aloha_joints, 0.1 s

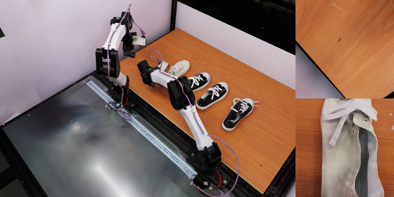R joints 77 148 124 -38 55 56, 268 216 55, 86 6 -51, 9 -100 4, 88. L joints 35 58 62 -72 11 83, 189 401 196, 42 6 -90, -69 -63 -36, 88. Camera -504 -418 1026, 45 46 -76, 71 -70 0
[0.614, 1.005, 1.082, -1.252, 0.189, 1.452, 1.00, 1.344, 2.587, 2.162, -0.671, 0.959, 0.973, 0.99]

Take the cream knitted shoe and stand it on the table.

[0.614, 1.005, 1.082, -1.252, 0.189, 1.451, 1.00, 1.385, 2.490, 2.219, -0.884, 0.953, 1.055, 1.00]
